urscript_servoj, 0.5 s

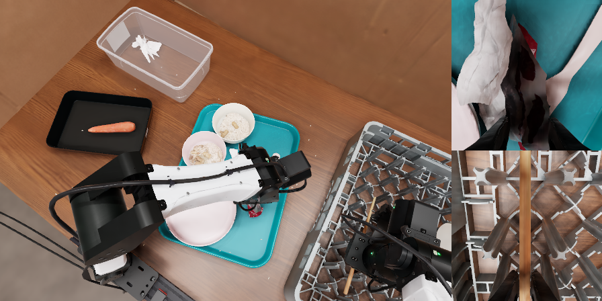R joints 11 94 67 -59 0 6, 304 -196 112, 10 2 -99, 7 -100 -1, 7. L joints -32 110 73 -48 -9 -69, 315 71 60, 14 7 -99, 59 -81 2, 25. Camera 133 27 773, 31 21 -93, 55 -84 -1
servoj([0.1895, 1.6476, 1.1678, -1.0256, 0.0005, 0.1038]) # right
rq_move(234) # right
servoj([-0.5600, 1.9157, 1.2710, -0.8445, -0.1525, -1.2023]) # left
rq_move(182) # left

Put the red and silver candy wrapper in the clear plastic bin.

servoj([0.1945, 1.6930, 1.0886, -0.9579, 0.0044, 0.1083]) # right
rq_move(247) # right
servoj([-0.5613, 1.9436, 1.2249, -0.8052, -0.1716, -1.2109]) # left
rq_move(179) # left
